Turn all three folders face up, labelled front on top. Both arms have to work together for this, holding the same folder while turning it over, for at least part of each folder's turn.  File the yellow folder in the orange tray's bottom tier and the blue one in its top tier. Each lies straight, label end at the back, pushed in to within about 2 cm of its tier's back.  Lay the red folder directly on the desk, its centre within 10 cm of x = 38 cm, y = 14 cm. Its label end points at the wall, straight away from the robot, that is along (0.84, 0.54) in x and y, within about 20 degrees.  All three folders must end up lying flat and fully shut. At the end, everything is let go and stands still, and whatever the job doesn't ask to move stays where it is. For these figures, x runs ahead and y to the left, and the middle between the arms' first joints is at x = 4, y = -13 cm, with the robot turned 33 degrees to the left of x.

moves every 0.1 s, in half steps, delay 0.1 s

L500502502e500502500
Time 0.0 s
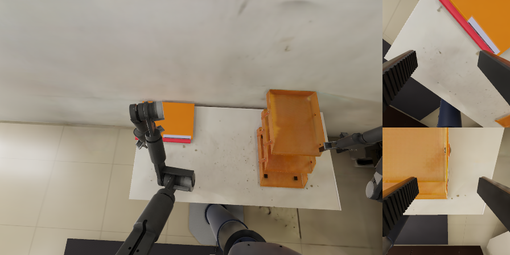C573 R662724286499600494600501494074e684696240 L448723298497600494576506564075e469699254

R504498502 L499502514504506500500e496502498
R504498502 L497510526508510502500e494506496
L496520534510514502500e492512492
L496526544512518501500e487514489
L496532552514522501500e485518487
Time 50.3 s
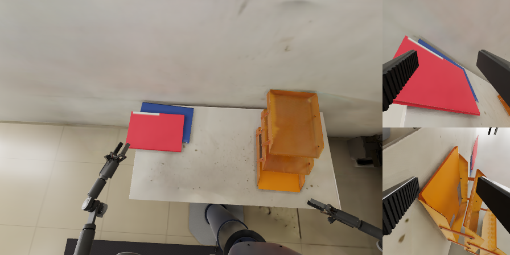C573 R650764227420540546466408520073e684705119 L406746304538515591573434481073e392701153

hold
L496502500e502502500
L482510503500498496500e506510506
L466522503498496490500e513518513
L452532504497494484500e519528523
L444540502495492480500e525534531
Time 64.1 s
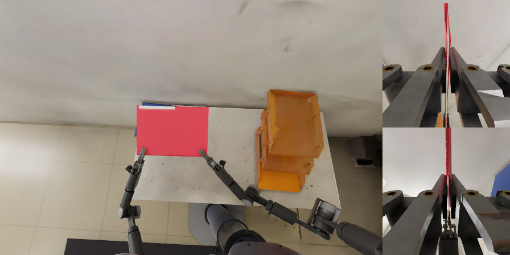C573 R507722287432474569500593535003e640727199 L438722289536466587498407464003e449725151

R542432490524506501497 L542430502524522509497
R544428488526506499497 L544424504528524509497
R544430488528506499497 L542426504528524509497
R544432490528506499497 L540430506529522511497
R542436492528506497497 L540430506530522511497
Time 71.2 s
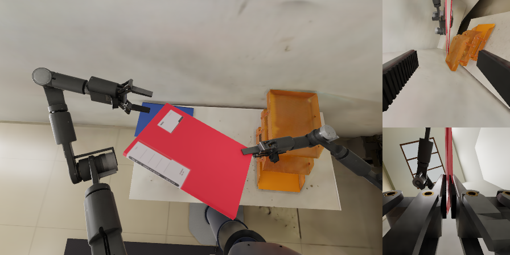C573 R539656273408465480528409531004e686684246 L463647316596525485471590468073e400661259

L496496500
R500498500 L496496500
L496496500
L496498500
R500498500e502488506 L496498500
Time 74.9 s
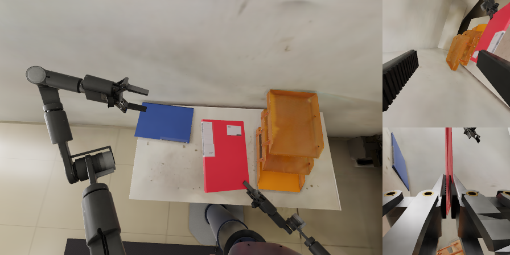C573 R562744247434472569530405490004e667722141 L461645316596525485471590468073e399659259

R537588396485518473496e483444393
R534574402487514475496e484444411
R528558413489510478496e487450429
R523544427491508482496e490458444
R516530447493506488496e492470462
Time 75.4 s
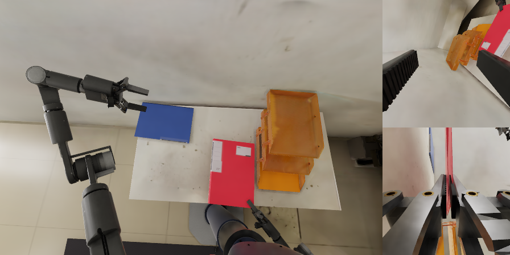C573 R571764224440494580506400497004e663709118 L461645316596525485471590468073e399659259

R509518468496502494496e495480476
R503506488e498492490
hold
hold
hold
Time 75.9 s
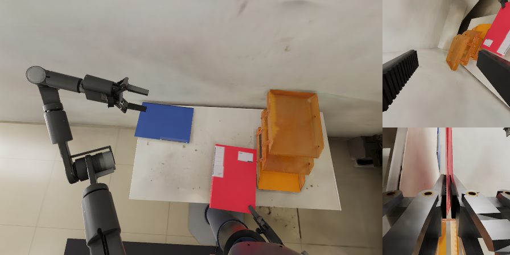C573 R573767219442499581501400499004e662706113 L461645316596525485471590468073e399659259

hold
R498512494
R498522490
R498528490
R498528492
R498526492500498500496
R500516496
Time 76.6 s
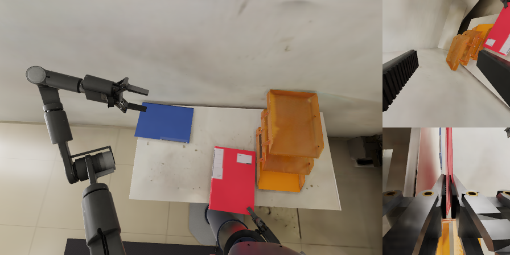C573 R572771216441498581502400499004e659707114 L461645316596525485471590468073e399659259

R500518494
R498524492
R498528492
R498528492500498500496
R498528490
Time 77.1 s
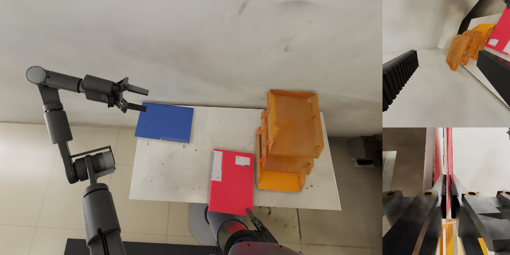C573 R572778214441499580502400500004e657710117 L461645316596525485471590468073e399659259

R500516496
R500506500500500500518
R500500500500500500518
R500500500500500500514
hold
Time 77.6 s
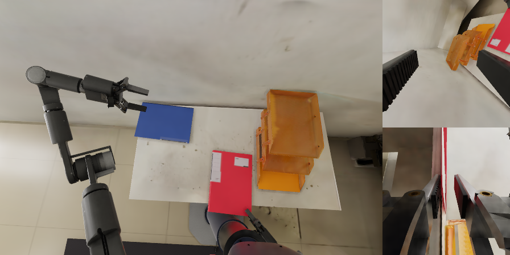C573 R572781213440498580502400499019e656712119 L461645316596525485471590468073e399659259

hold
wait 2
R512500499
R524500499
R528502497
R528500499
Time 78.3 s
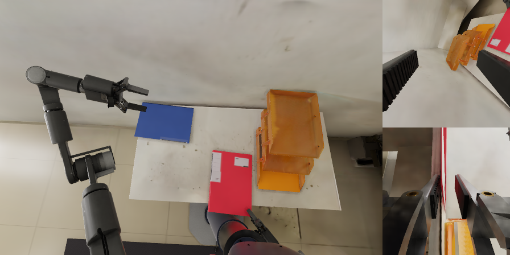C573 R574781213440498580502400499020e658711119 L461645316596525485471590468073e399659259

R530500499
R530500497
R530502497
R524502497
R512466505488496511507
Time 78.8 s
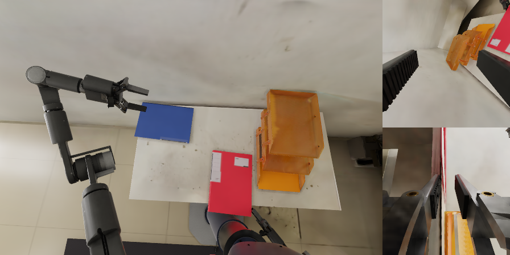C573 R582781213440498580502400499020e663710119 L461645316596525485471590468073e399659259

R505428514475494523507
R496430510475494527509
R490448510475496527506
R483474515477500527507
R479492515477502527505
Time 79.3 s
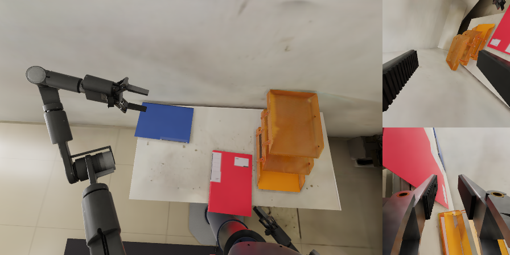C573 R583769217438501579521404518029e675704116 L461645316596525485471590468073e399659259

R486500509487500517500
R486498511489500517505
R483500517479502525505
R487500513487502517500
R487500513487502517505
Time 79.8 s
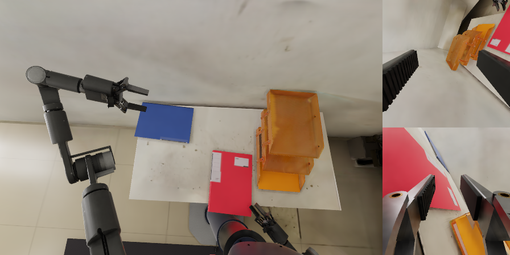C573 R578768220439502579542416535035e676706119 L461645316596525485471590468073e399659259

R481500517479502525500
R484498511487502515500
R486500511487502515505
R483500515479502525500e501514522
R486498511489502517500
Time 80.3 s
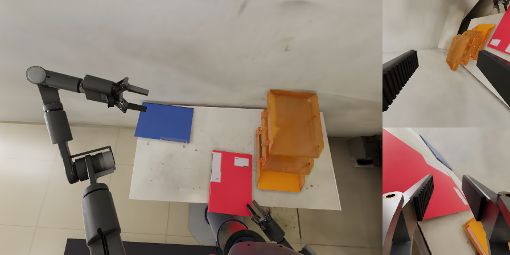C573 R574768224440504580557432546040e675708122 L461645316596525485471590468073e399659259

R485498513489502517500
R481502517479502525500
R487500513487502517500
R487502513487502515509
R483506515479504521509
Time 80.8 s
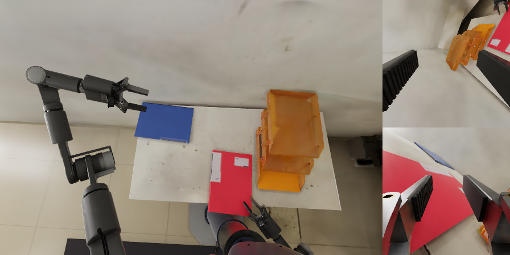C573 R571768227441505581568450553043e675711126 L461645316596525485471590468073e399659259

R487500513487502515506
R487504513488502511509
R487508513483504513509
R487508513483504513507
R488506511488502511500e501508514
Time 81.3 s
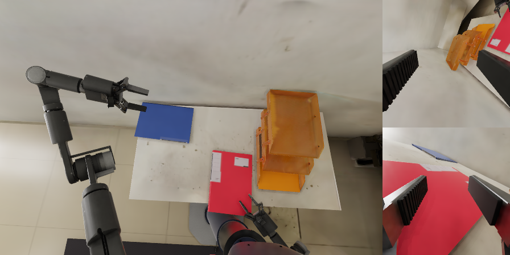C573 R567770230442510581576469557056e673713127 L461645316596525485471590468073e399659259

R490506510490502508510e503508514
R490506508488502509510
R490506508488502509507
R490506508490502506500
R492504506492502506500
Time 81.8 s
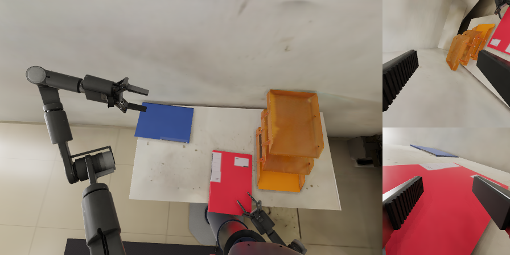C573 R565772233443514581579481558065e672714129 L461645316596525485471590468073e399659259

R494502506492500506500
R496504504494500504500
R496502504496502502510
R494504504494502504510
R494502504494500504508
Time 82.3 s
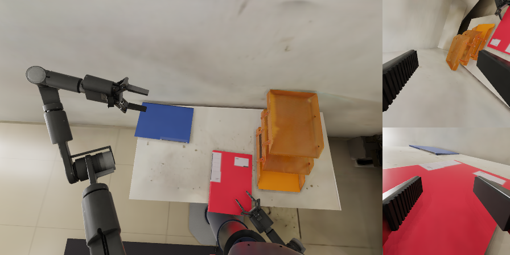C573 R564773234443516581580488558069e672715130 L461645316596525485471590468073e399659259

R496502504496500502500
R498502504496502504500
R496504504496502504500
R496502504496500502500
R496502502496500502500
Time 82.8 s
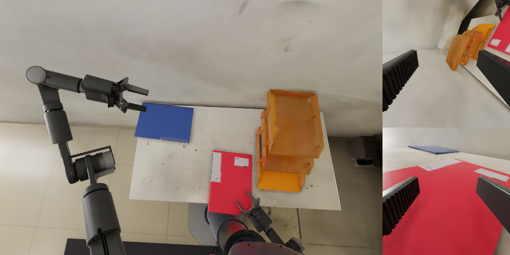C573 R563774235444518581581493558073e671716131 L461645316596525485471590468073e399659259

R498502502496500502500
R498502502496500502500
R496502502496502502500
R496502502496502504500
R496502504496500504500e505504512
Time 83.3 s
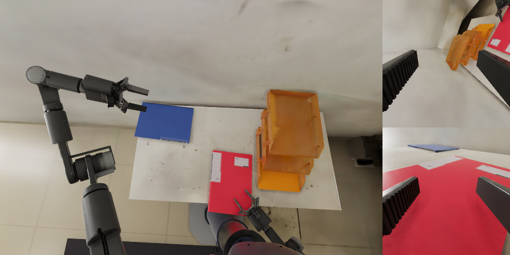C573 R562775236444520580582497558073e671716131 L461645316596525485471590468073e399659259

R498504504496500502500e507504512
R496502502
hold
hold
hold
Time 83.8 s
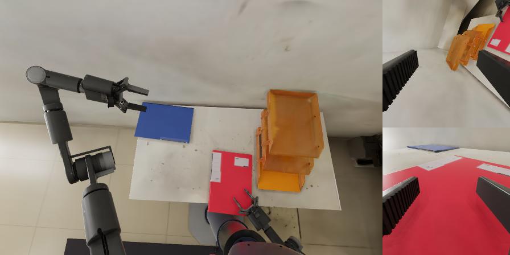C573 R561775237444520580582500557073e671717133 L461645316596525485471590468073e399659259

hold
R500502500
R500504500
R500504500
R500504500
R500506500
R500506500
R500504500
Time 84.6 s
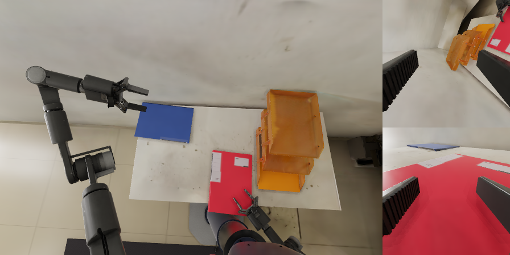C573 R561776237444521580582500558073e671717133 L461645316596525485471590468073e399659259

R500504500
R500504500
R500506500
R500506500
R500504500
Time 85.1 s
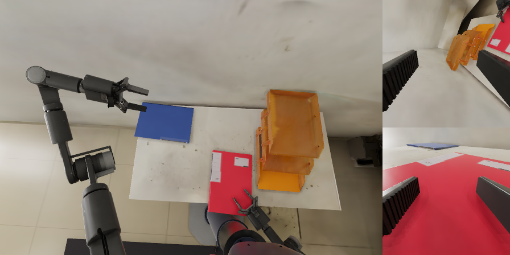C573 R561778237444521580582500558073e671717134 L461645316596525485471590468073e399659259

R500504500
R500504502
R500506502
R500506500
R500504500
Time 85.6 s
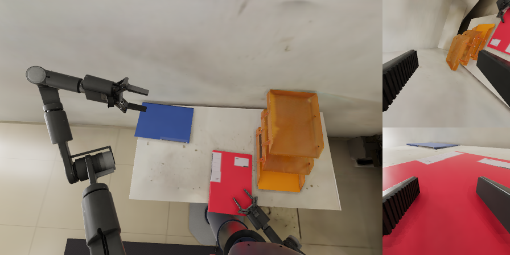C573 R561779237444520580582500557073e670718134 L461645316596525485471590468073e399659259

R500500500
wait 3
R500502500
R500504500
R497504512
R495502524
R495500528
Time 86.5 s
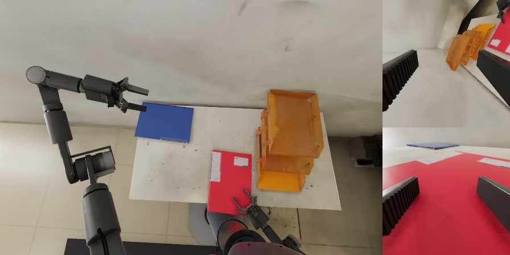C573 R560779238443520580582501558073e670718136 L461645316596525485471590468073e399659259

R495500528
R493500528
R493500530
R495500530
R495500528
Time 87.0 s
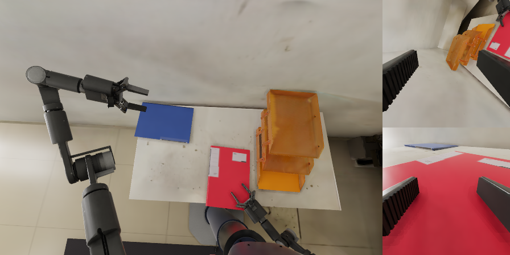C573 R559779245443520580582501558074e668721140 L461645316596525485471590468073e399659259

R495500530
R495500530
R495500530
R493500528
R493500530
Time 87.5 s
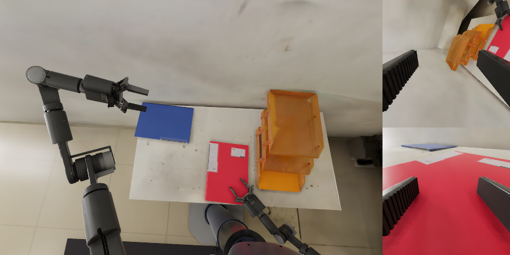C573 R557779252443520580582501558074e666723144 L461645316596525485471590468073e399659259

R495500528
R495500528
R495500530
R493500530
R493500530
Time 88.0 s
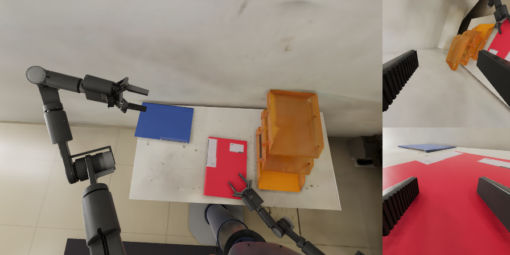C573 R556779260443520580582501558074e665725149 L461645316596525485471590468073e399659259

R495500530
R495500530
R495500528
R499474512506498506500
R500448496512496509500
